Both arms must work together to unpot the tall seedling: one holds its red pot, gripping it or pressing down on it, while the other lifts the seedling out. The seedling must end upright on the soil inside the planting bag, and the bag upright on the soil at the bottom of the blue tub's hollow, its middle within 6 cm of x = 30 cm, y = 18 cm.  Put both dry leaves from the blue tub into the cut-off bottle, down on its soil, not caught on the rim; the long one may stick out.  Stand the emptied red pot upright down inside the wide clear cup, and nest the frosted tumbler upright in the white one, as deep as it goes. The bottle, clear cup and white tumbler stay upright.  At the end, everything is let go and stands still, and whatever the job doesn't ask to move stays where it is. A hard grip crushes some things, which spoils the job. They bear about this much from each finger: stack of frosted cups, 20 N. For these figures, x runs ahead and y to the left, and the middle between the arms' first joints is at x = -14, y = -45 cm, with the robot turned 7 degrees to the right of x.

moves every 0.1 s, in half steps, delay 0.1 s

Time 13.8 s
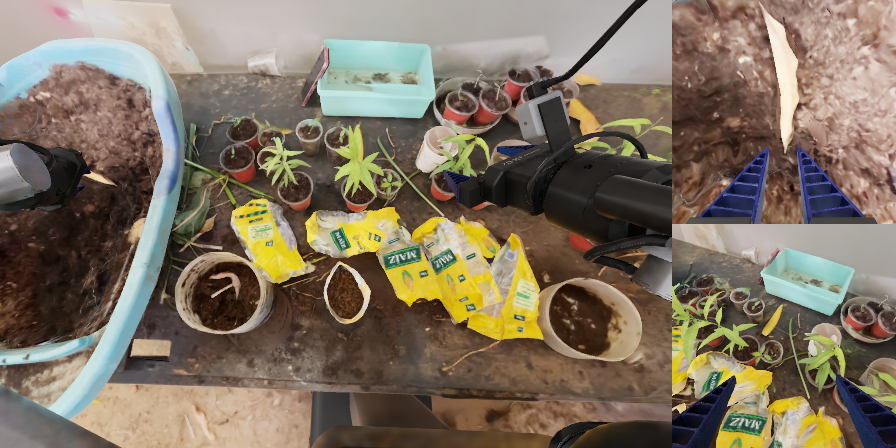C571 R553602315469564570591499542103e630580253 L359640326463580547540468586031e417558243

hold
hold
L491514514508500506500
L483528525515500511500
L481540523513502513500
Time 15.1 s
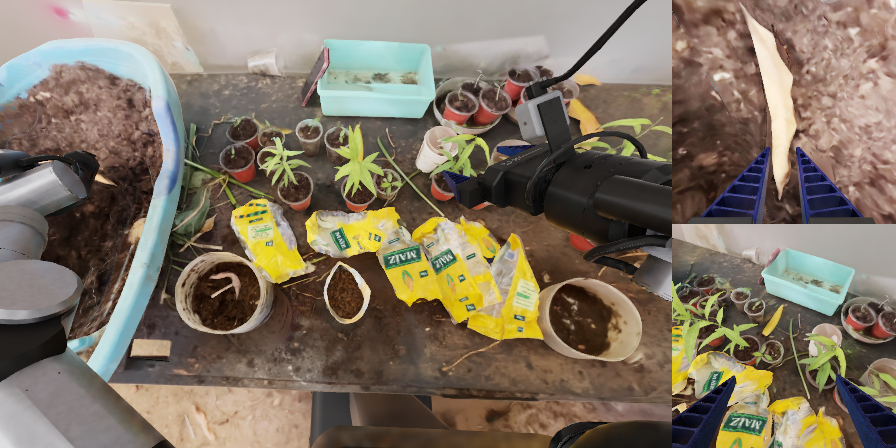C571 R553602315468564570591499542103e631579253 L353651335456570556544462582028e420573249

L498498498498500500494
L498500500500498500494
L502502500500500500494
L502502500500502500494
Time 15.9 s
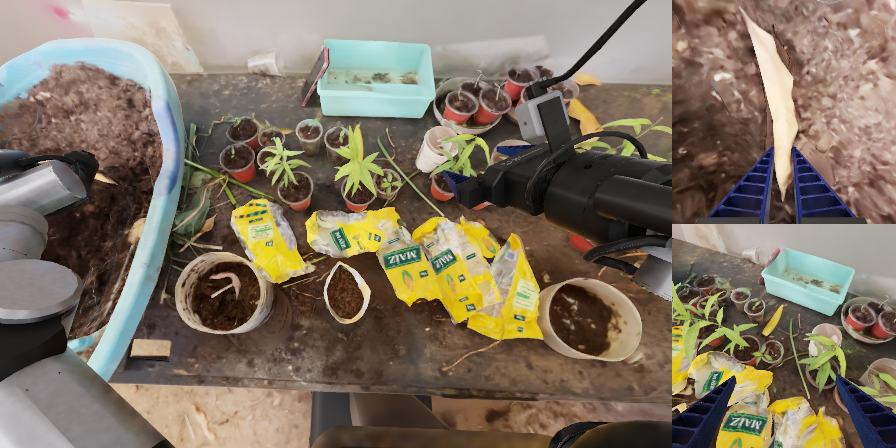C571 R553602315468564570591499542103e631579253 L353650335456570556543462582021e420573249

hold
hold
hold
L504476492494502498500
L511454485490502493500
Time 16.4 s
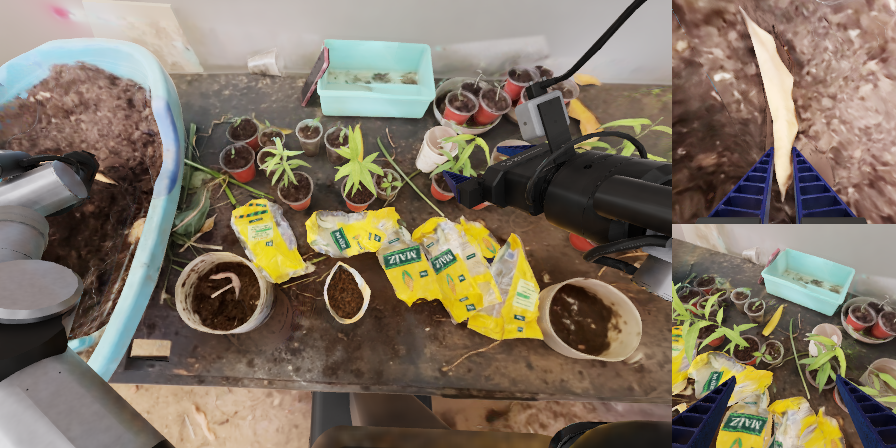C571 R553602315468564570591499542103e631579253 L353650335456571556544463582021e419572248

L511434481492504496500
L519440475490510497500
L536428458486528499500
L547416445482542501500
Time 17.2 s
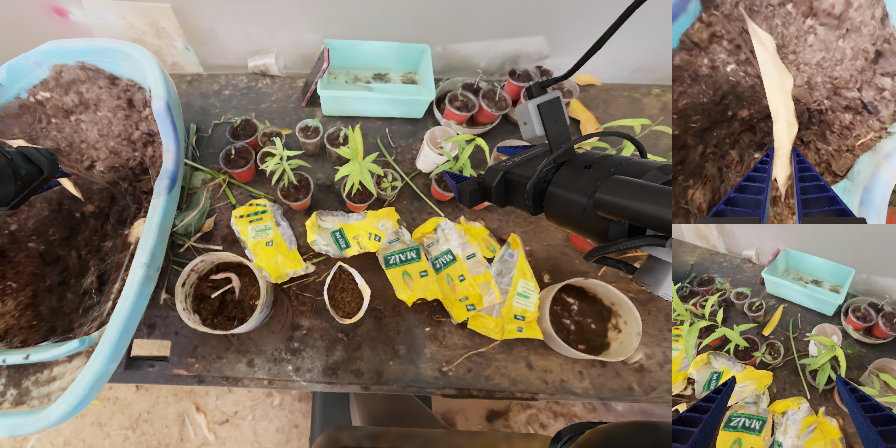C571 R553602315468564570591499542103e631579253 L368621315478584550577483562021e411548225

L588442429480556503500
L592454427480556503500
L600474427480556503500
L604484428480554505500
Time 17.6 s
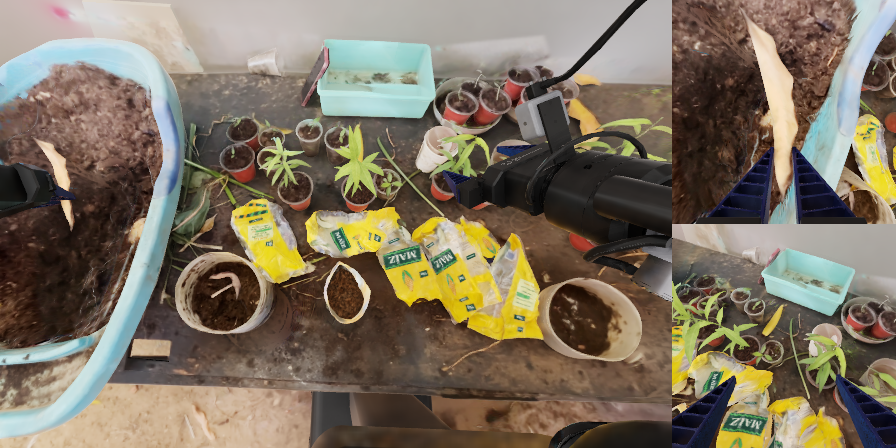C571 R553602315468564570591499542103e631579253 L386610300495591541596493528021e408547213

L604492424478554505500
L604494424480554505500
L602498424480554505500
L600500423478554505500
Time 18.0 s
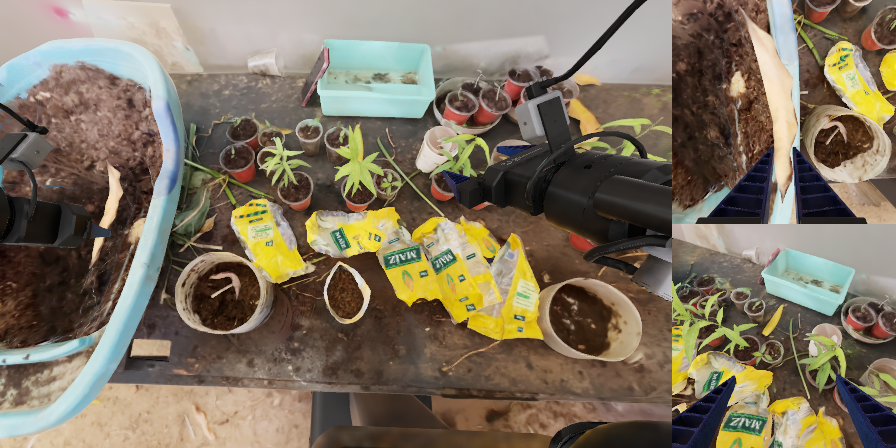C571 R553602315468564570591499542103e631579253 L407609284505597525599498489021e408548206

L584506431475554509500
L568510436473554511500
L555518443471554512500
L543522448471554512500
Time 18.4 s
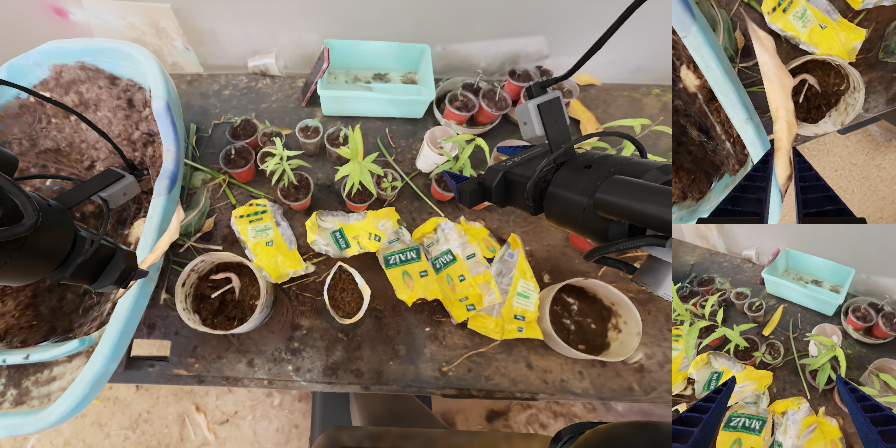C571 R553602315468564570591499542103e631579253 L423611270504600504588498452021e408547208

L533526452469552514500
L527528453469550516500
L520526459473544515500
L516522467479536511500
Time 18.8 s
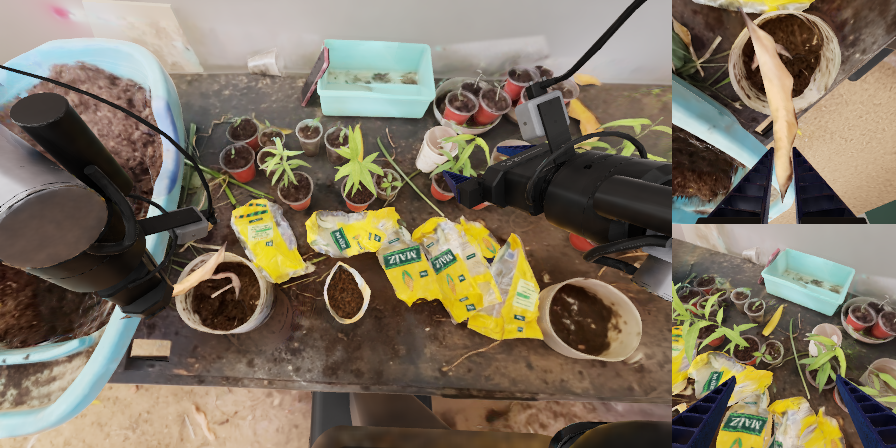C571 R553602315468564570591499542103e631579253 L430616260492598484565493424021e410545217

L507512482490518505500
L500502492496506502500
hold
hold
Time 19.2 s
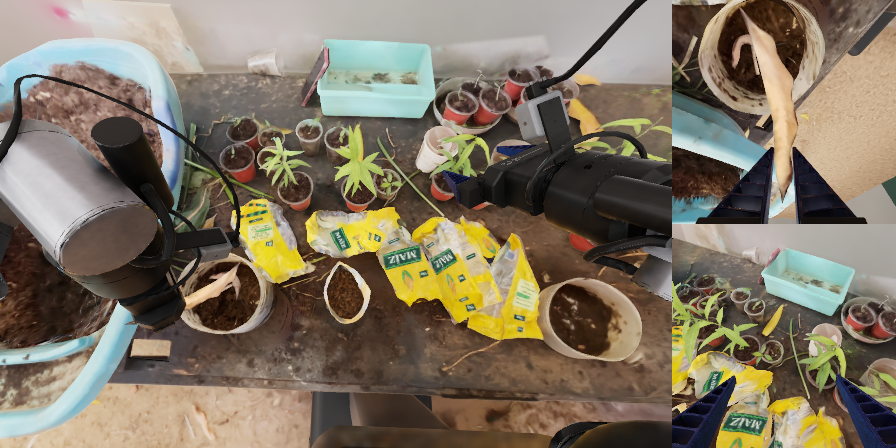C571 R553602315468564570591499542103e631579253 L432618257486597478555489417021e411544222

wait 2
L498526500487500511500
L498550500473502521500
L500564498473502521500
L498566500479500517500
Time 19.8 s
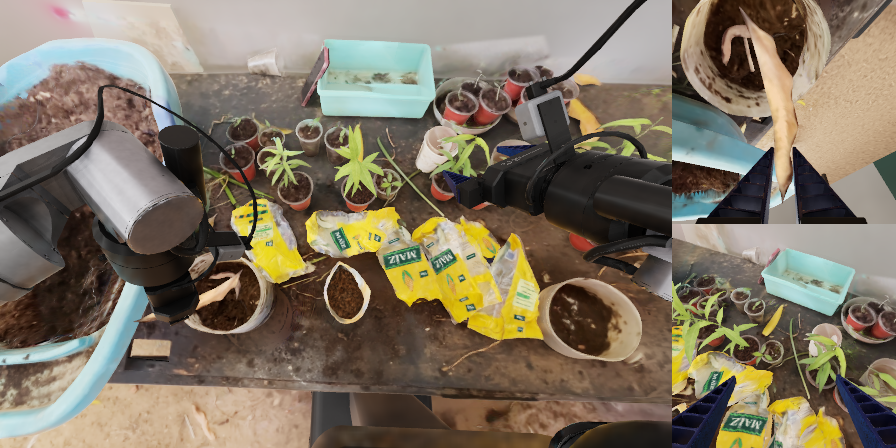C571 R553602315468564570591499542103e631579253 L432624257477592468555485418021e414544231

L498556498489500509500
L498546498
L498534498
L500528498
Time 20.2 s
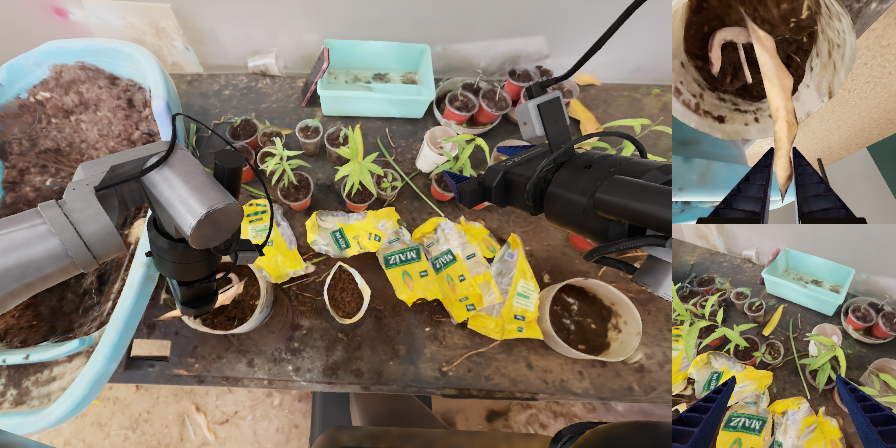C571 R553602315468564570591499542103e631579253 L432635257472588462556483419021e418546240

L500516500498500500516
L500506500498500500516e508490504
L500500500500500500509e506488502
hold
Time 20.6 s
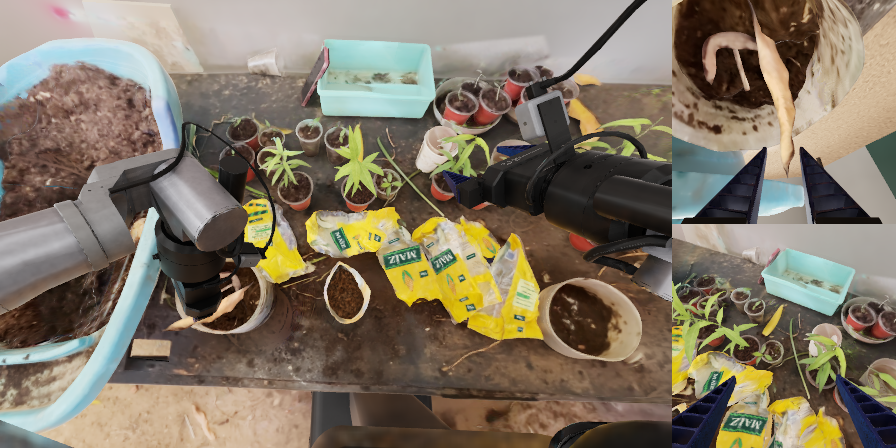C571 R553602315468564570591499542103e631579253 L432638257472588461556482419036e419547242

hold
hold
hold
hold
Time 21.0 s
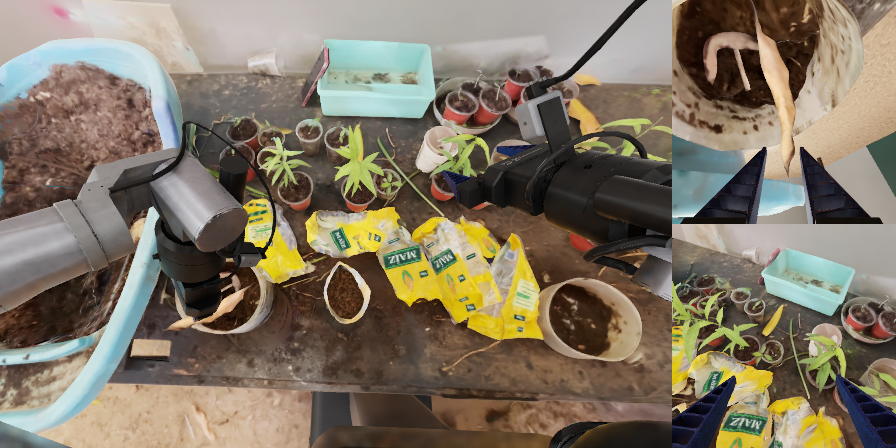C571 R553602315468564570591499542103e631579253 L432638257472588461556482419036e419546242

L505474510
L513448519
L534442530502504494500
L550448533505510488500
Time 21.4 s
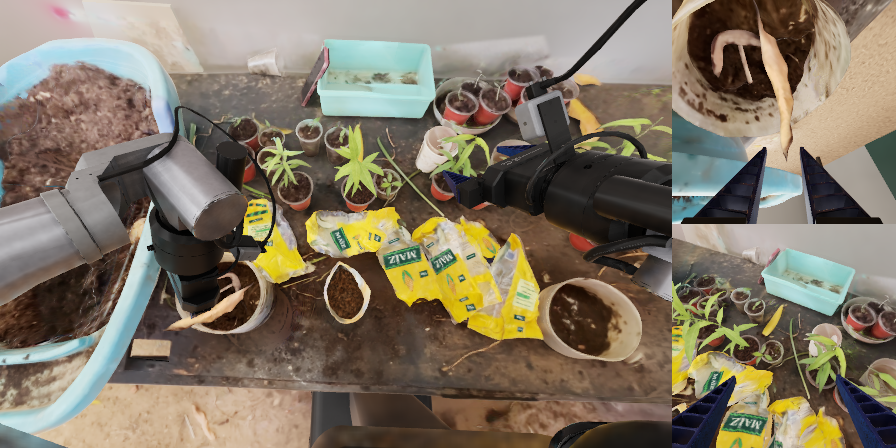C571 R553602315468564570591499542103e631579253 L434631259472588461556482419036e420544242

L582466537507522478500
L606482538508532470500
L616490538508536468500e537476526
L616490536510534468500e537476526
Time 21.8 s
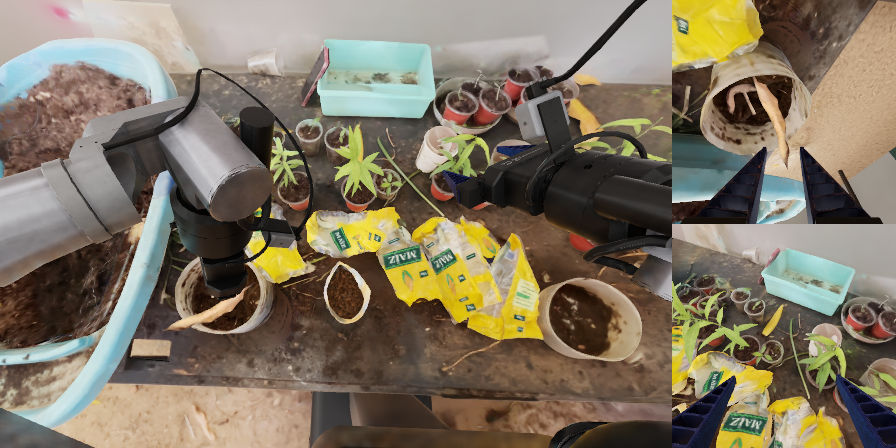C571 R553602315468564570591499542103e631579253 L452625266482593469538477410036e425541246

L612488536510532468500
L614488536508534468500
L616490536508534468500
L618490535508532466500
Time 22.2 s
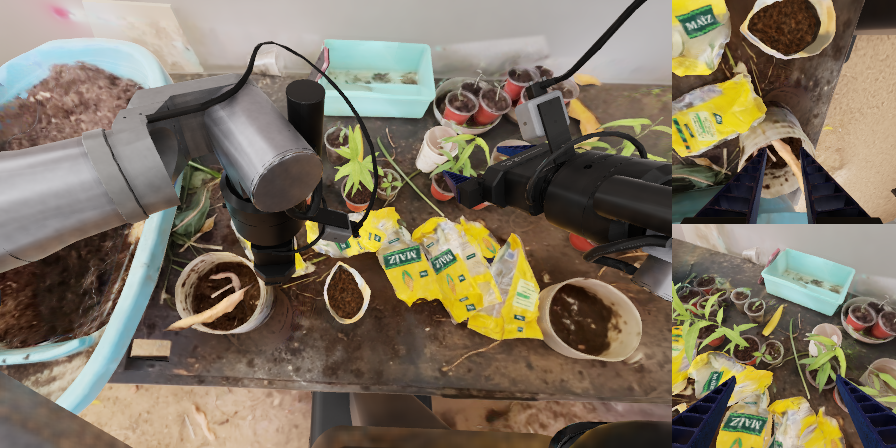C571 R553602315468564570591499542103e631579253 L476623274498597478509478403036e432538251

L612506532508534464500
L609522530510538462500
L577560512508536464500
L552590501508534464500
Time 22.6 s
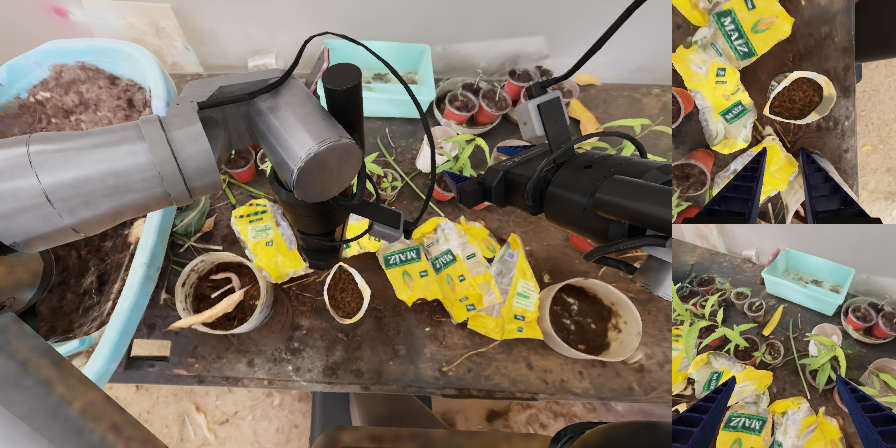C571 R553602315468564570591499542103e631579253 L499626281519597482478487403036e436541257

L525590487503528474500
L511572487503520482500
L504538492501510490500
L500512494e492516500
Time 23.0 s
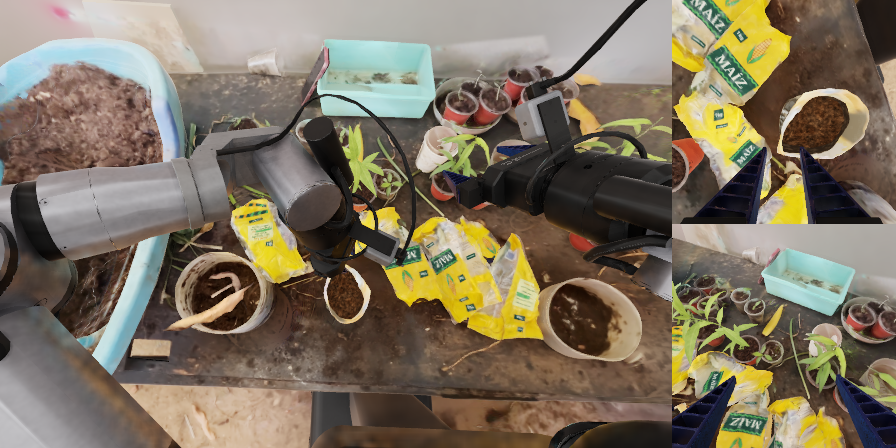C571 R553602315468564570591499542103e631579253 L505642280533593482459496409036e433550259

hold
hold
hold
hold
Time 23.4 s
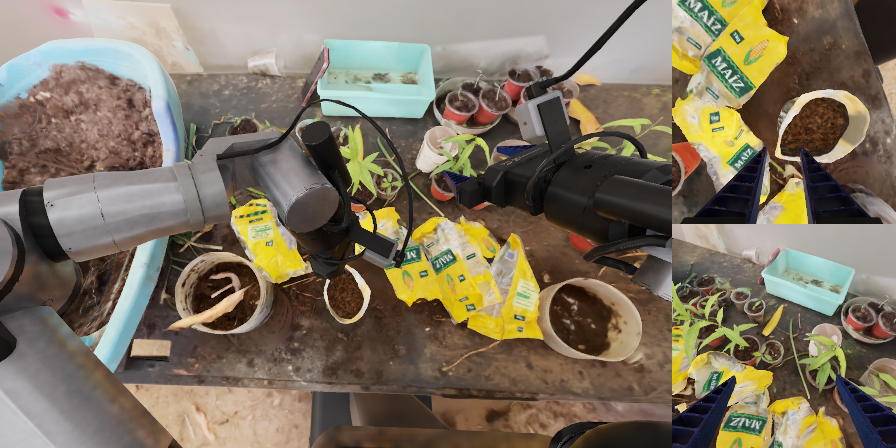C571 R553602315468564570591499542103e631579253 L505642280533592481458496409036e433552259

L506522496
L516544493
L521552485
L519548485
L517542487
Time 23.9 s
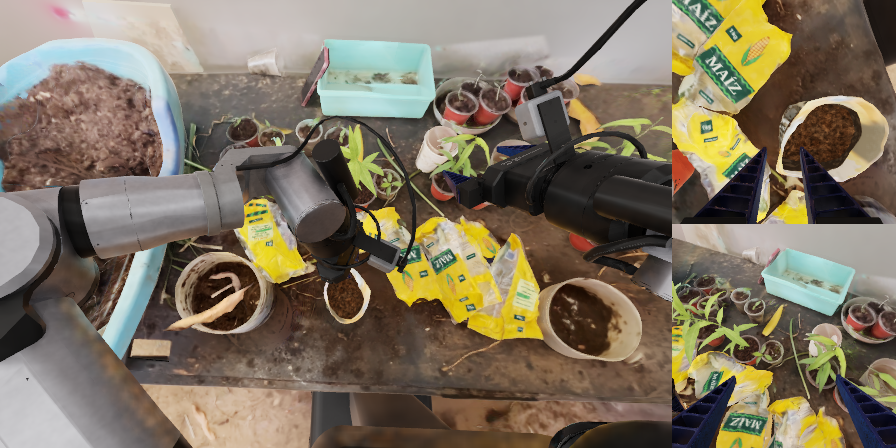C571 R553602315468564570591499542103e631579253 L508650279533592482459497409036e435555261

L515538489e505532510
L508522494500500500464e500528504
L504506494500500500464
L504500496500500500479
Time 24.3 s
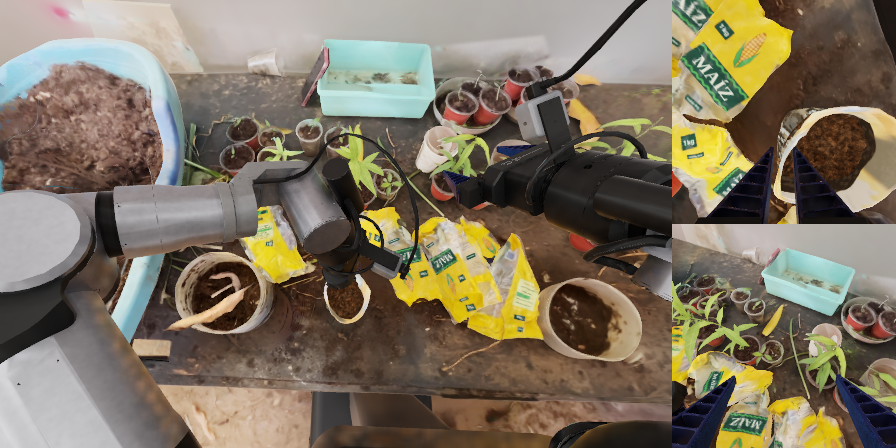C571 R553602315468564570591499542103e631579253 L510656278533593481459496409012e436560263

hold
hold
hold
L502474498
L502448498
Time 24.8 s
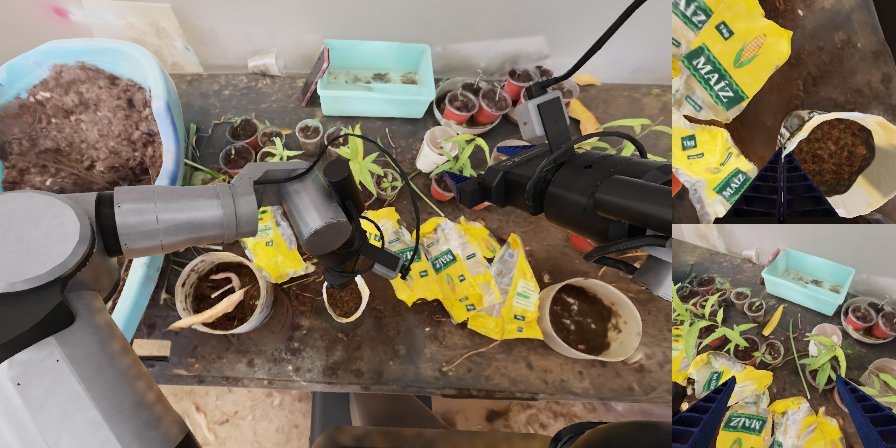C571 R553602315468564570591499542103e631579253 L510655277533593481459496409004e436559263

L500426508502494498497
L495424510502488498497
L485404517502474500497
L479384521502462500497
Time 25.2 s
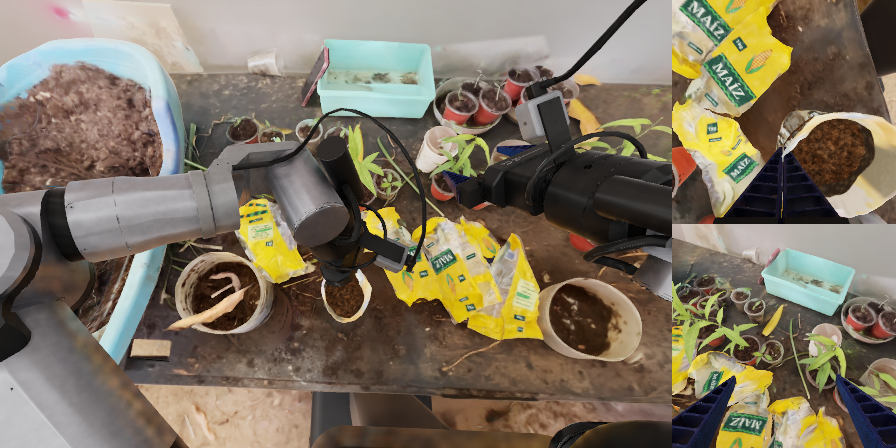C571 R553602315468564570591499542103e631579253 L508641278534592483466495406004e433553259

L478374527504458498497
L479374525502456498497
L467378526502454498497
L456380528504452500497
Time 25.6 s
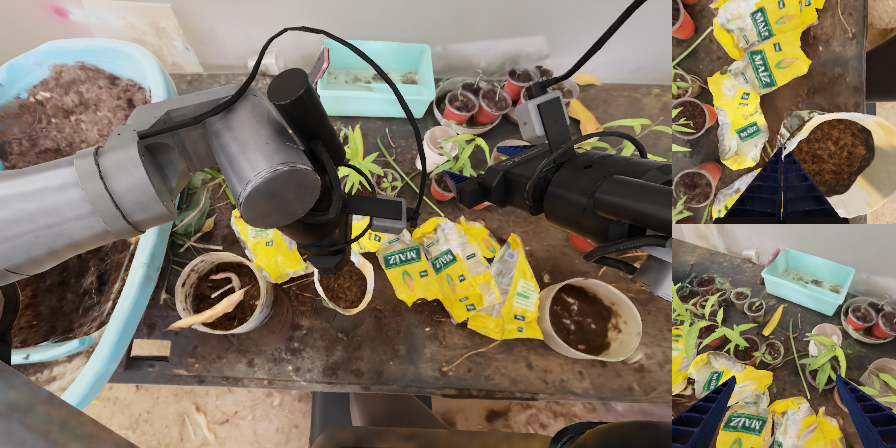C571 R553602315468564570591499542103e631579253 L503617282538592495498495400004e426543248

L431396524504446500497
L415410521504446498497
L393440516502446498497
L385460514502448498497
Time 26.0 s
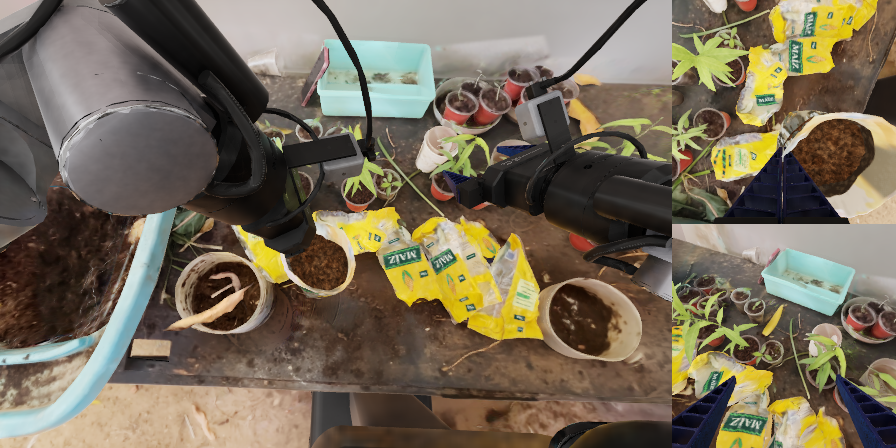C571 R553602315468564570591499542103e631579253 L487598286536593510536496407004e419539235

L375482509500452500497
L375492507500454500497
L374498505500454498497
L374498505502454498497
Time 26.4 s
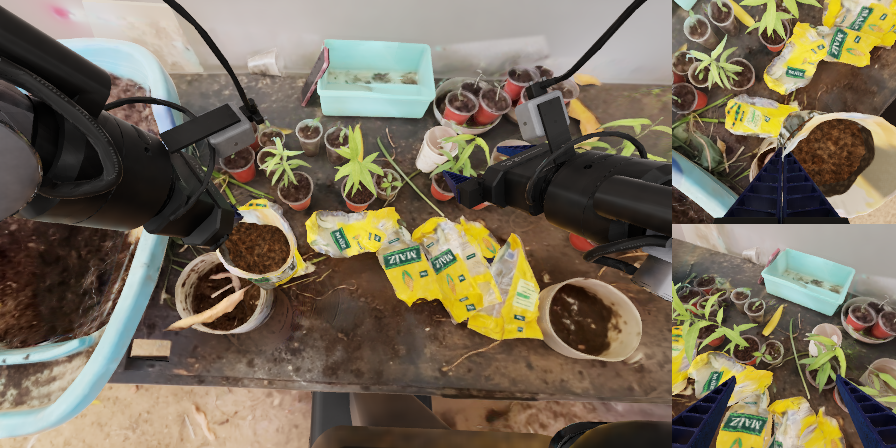C571 R553602315468564570591499542103e631579253 L461594288531593522565497424004e412542220

L372498505500454500497
L374498505500454500497
L374498505500454498497
L372498503500454498497
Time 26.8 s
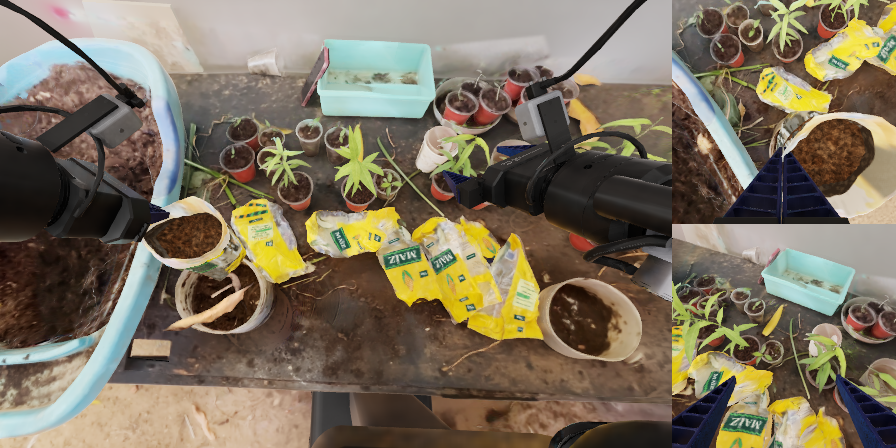C571 R553602315468564570591499542103e631579253 L435594289521593531586497449004e409545209

L370498503500452500497
L370498503500452500497
L372498503502454498497
L372498503502454498497
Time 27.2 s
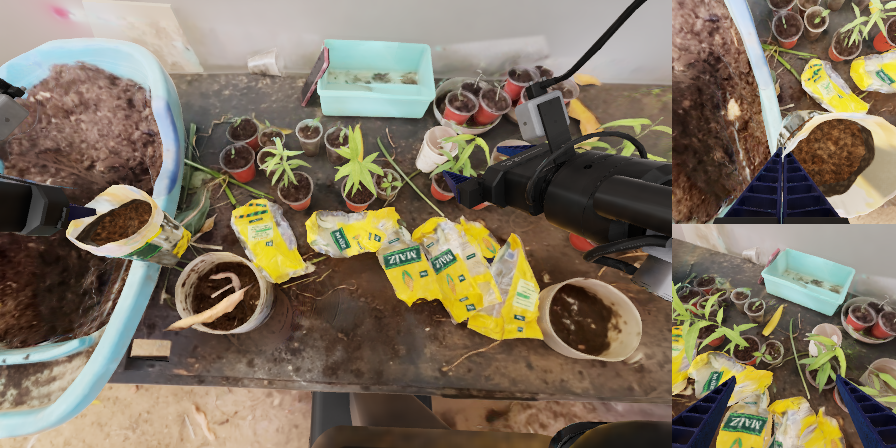C571 R553602315468564570591499542103e631579253 L408594289510593537598497480004e408546206

L370498503502452498497
L372498505500454500497
L372504505500452500497
L374508505500452500497
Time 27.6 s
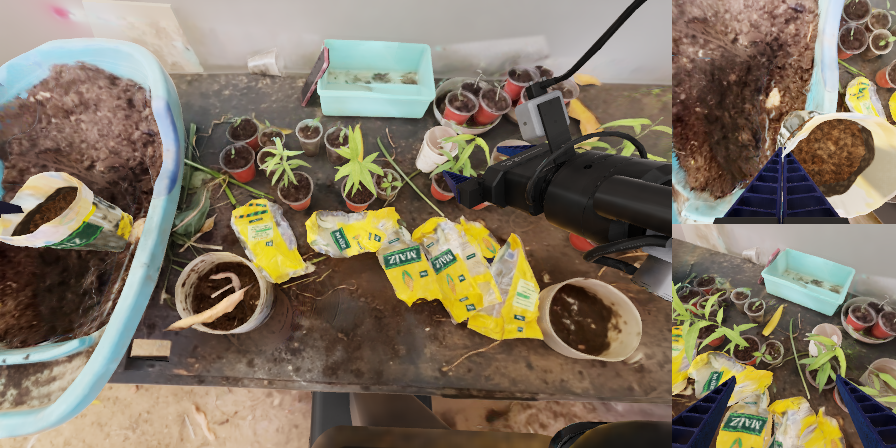C571 R553602315468564570591499542103e631579253 L382594290498592538599497513004e409546210

L380534505502450500497
L387556508502448500497
L408586503498450500497
L428602506500454500497
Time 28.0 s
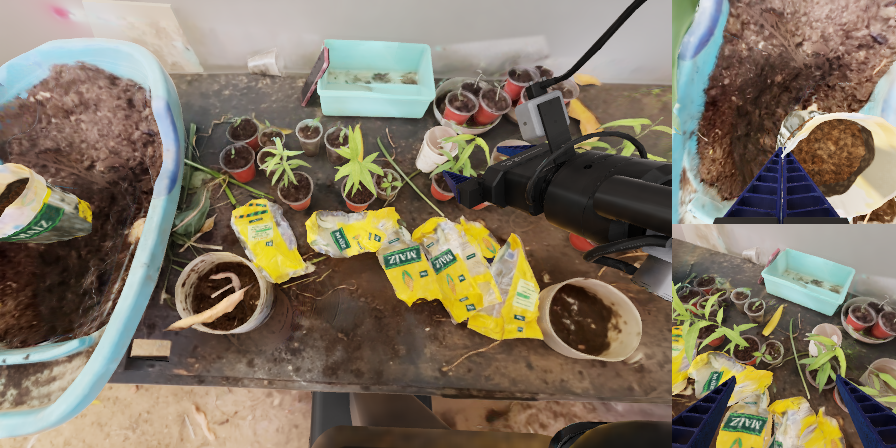C571 R553602315468564570591499542103e631579253 L359603292485592536588496547003e410546221

L452604499498468500498
L464598496498478502498
L480590497498490500498
L492586496
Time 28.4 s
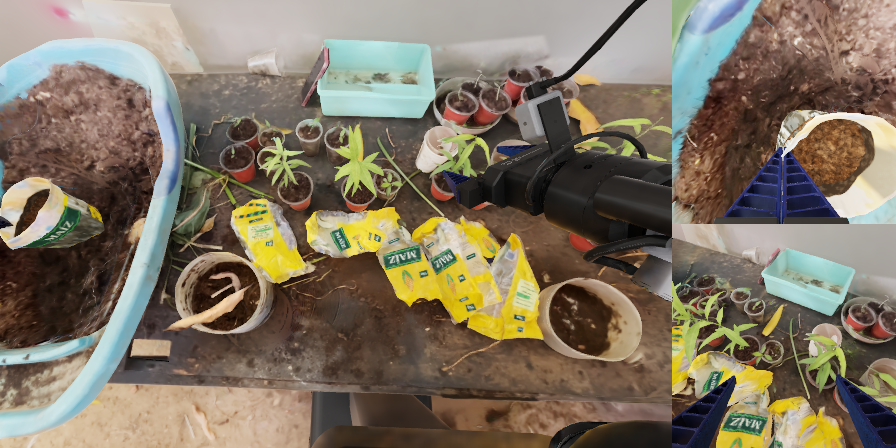C571 R553602315468564570591499542103e631579253 L350624293478592532576496564003e411552228

L496572496
L498560494
L500540498
L498526498
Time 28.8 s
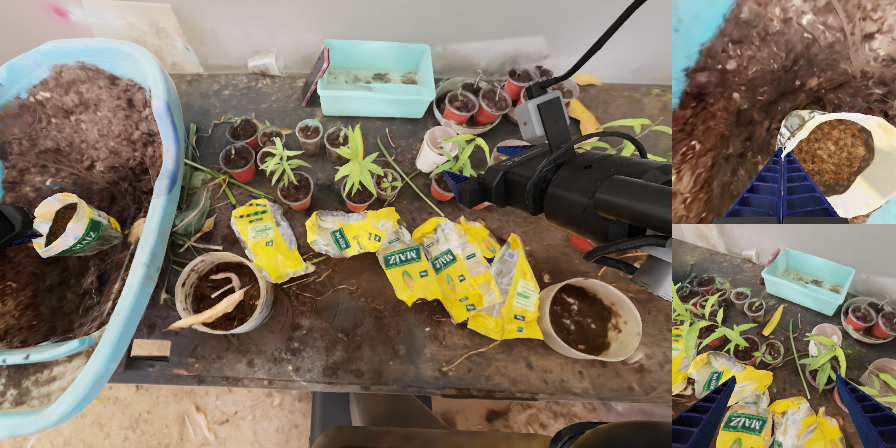C571 R553602315468564570591499542103e631579253 L350638292478592531576496565003e410556231

L498518502
L498518502
L498508500502498502529
L496500500500498502529
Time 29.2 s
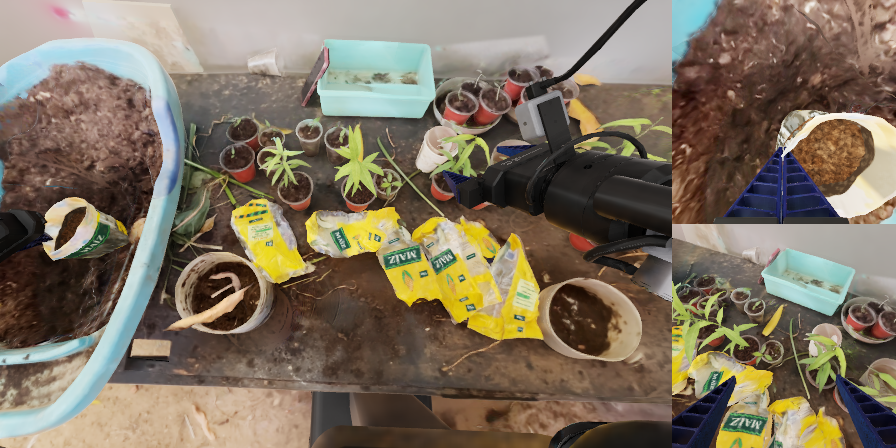C571 R553602315468564570591499542103e631579253 L350642292478592531576496565007e410558231

L498498500500500500520
hold
hold
hold
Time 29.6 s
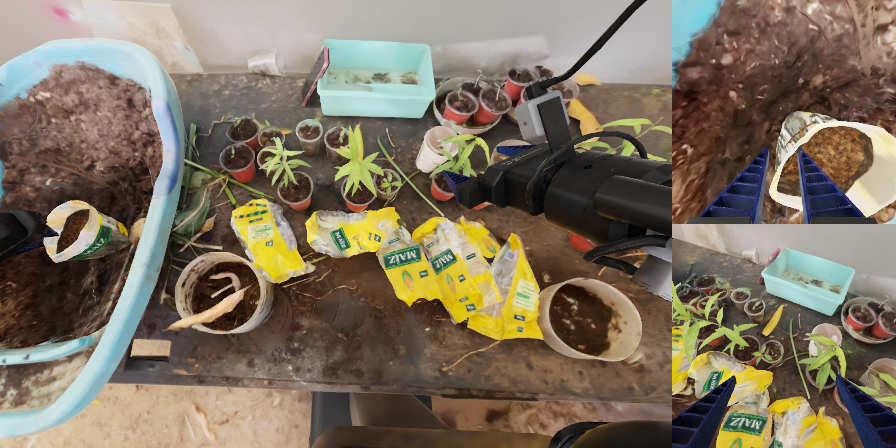C571 R553602315468564570591499542103e631579253 L349642292477592531576497565031e410557230

hold
L506474492
L513448483
L519432483502502500500
L531432490504506500500
L548416505510512503500
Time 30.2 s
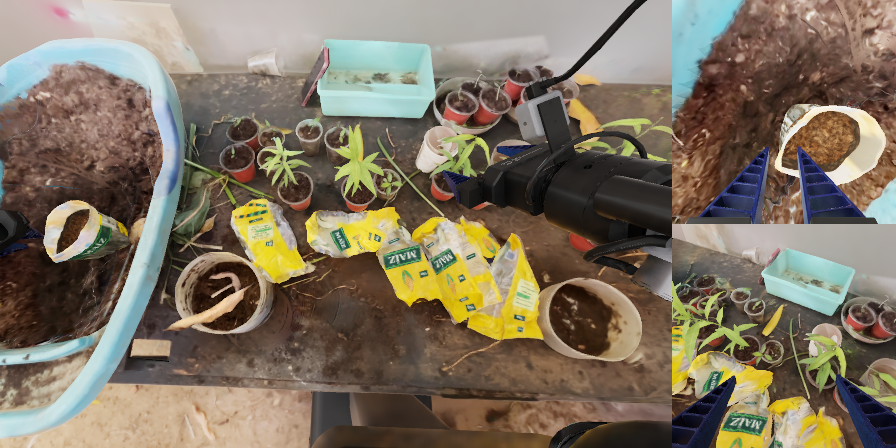C571 R553602315468564570591499542103e631579253 L351632289476592531576498565031e409551222

L563402514512518505500
L585404527516524505500
L595414529516526507500
L609440528516526509500
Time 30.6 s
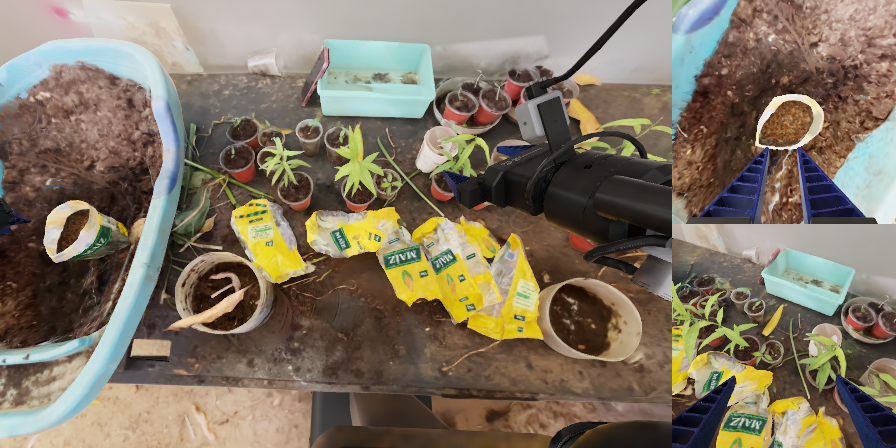C571 R553602315468564570591499542103e631579253 L364613291477588542584496555031e408546207

L618460533516524509500
L626480531514524507500
L628490533514524507500
L626498531512524509500
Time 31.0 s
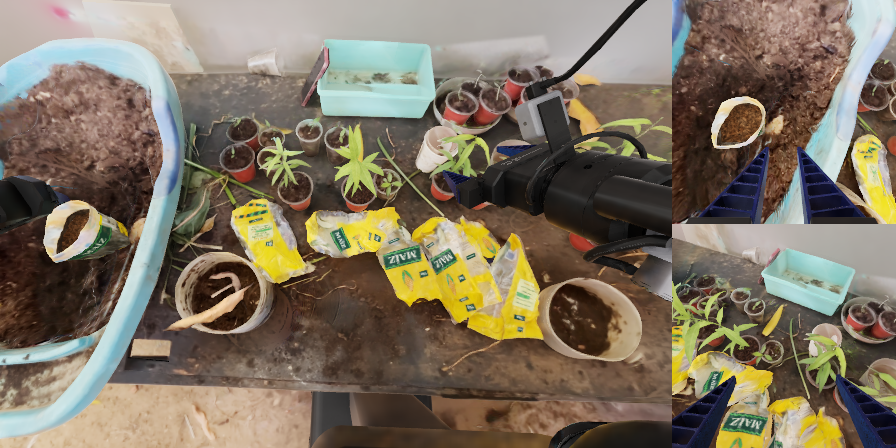C571 R553602315468564570591499542103e631579253 L388606298480581555591496540031e409545198

L626498531512524509500
L627500529514524507500
L629504529514526507500
L631508525514528505500
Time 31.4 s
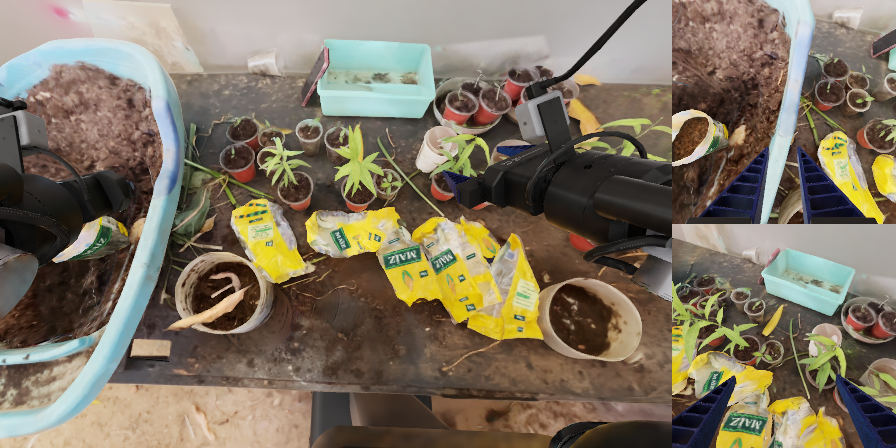C571 R553602315468564570591499542103e631579253 L413605305484574565597498525031e409545198

L631510521516528503500
L627518517516530501500
L629524513514532501500
R478526501502492502500 L628528509514532499500
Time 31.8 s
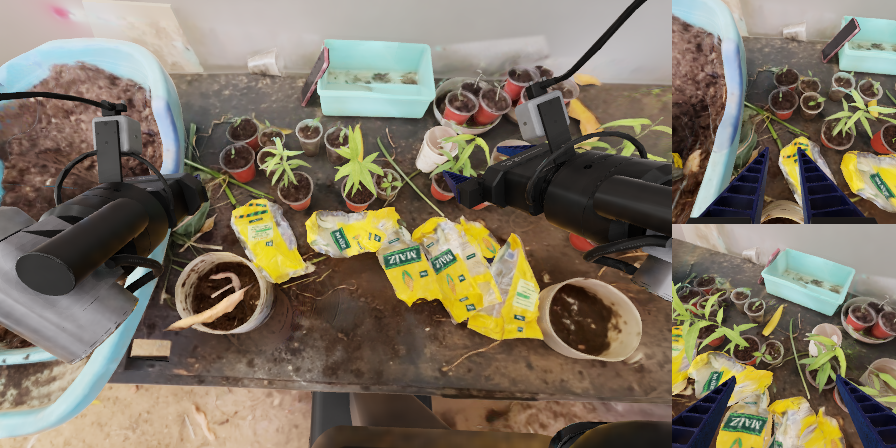C571 R553602315468564570591499542103e631580253 L439607310497565576600498505031e409545203

R458552502504486502500 L630530505516534499500
R442580493504482504500 L626534503516534497500
R434584494506482506500 L626538501514536497500
R432592492504480504500 L624538501514534497500
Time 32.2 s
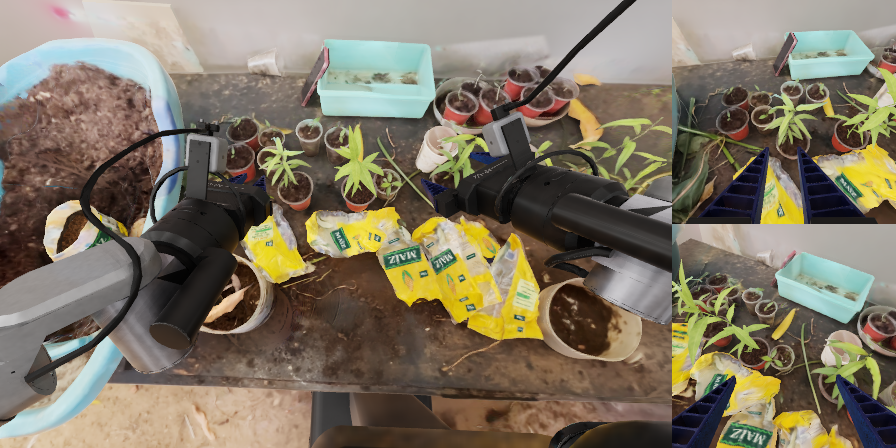C571 R544612316460560570586499551103e629587251 L465611313517553583598498481031e409547215

R434592494504480504500 L624538501514534497500
R442594499504480504500 L616550504516534497500
R444596501504480504500 L608560508516532497500
R455594510504484504500 L575590514514524495500
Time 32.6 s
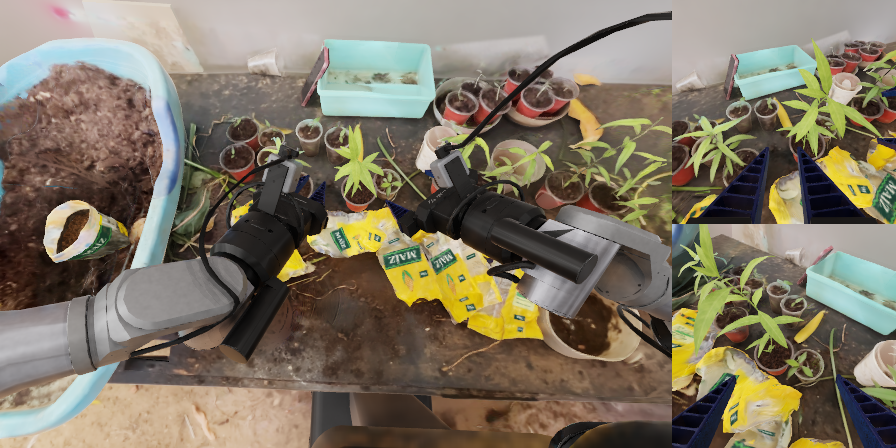C571 R530630316448555566577498563103e625600248 L491619315540541582590500456031e413553233

R461594514502484504500e479550477 L547608523514518493500
R473586519502486504500e481540481 L517604521508512496500e522580545
R479576519502488504500 L505582518506508496500e518562529
R491546510500494502500 L499546512
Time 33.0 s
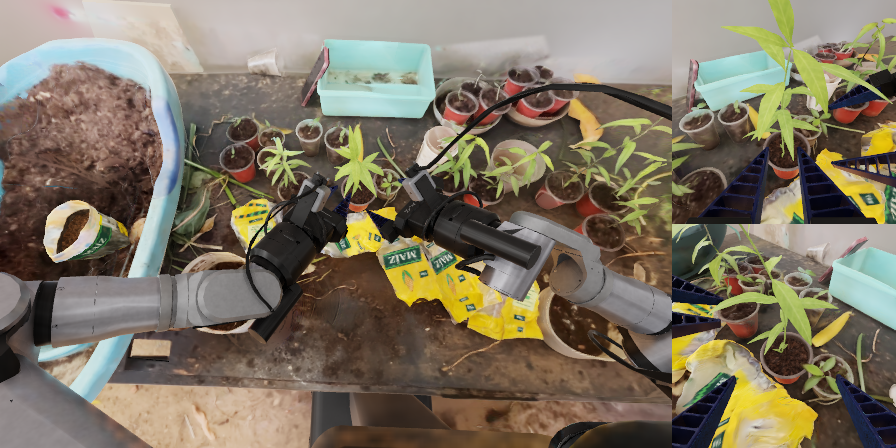C571 R522646320438550561569498572103e622608245 L502636319553531579583500444031e417568246

R500518502 L496522502
hold
hold
hold
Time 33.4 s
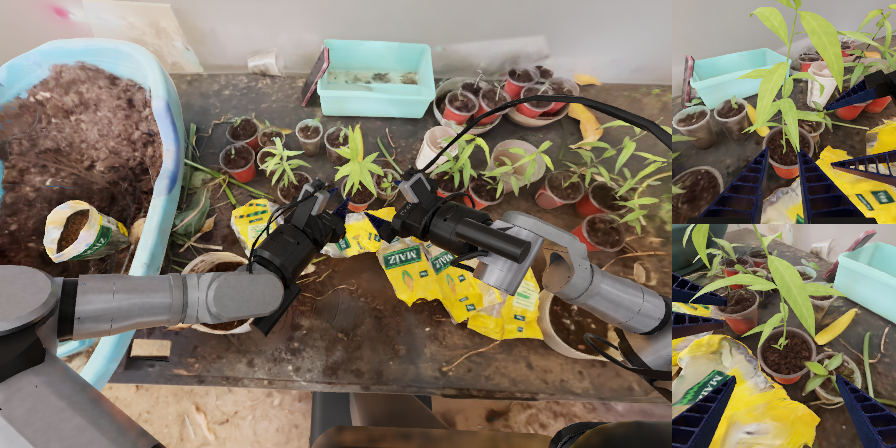C571 R522650320437550559568499573103e620609245 L501641320554530579583500444031e419572248

hold
R485516511 L509512517
R473530523 L520524533
R468540528500498500500 L528528542
R470540532 L528526546
R472536531 L526522543
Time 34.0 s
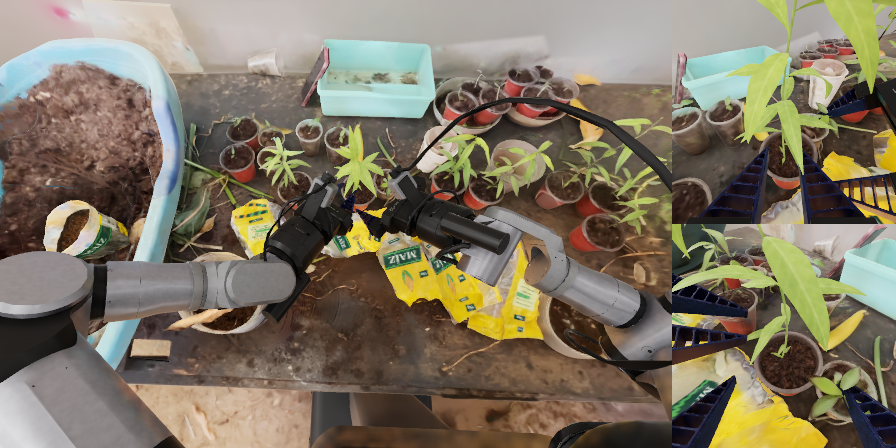C571 R517656325436550559568499574103e615611247 L506645326554530579583500444031e423576252

R472530529 L522518539
R475524523 L518514533
R479520519 L517510527
R489510509500500500460 L509504517500500502469
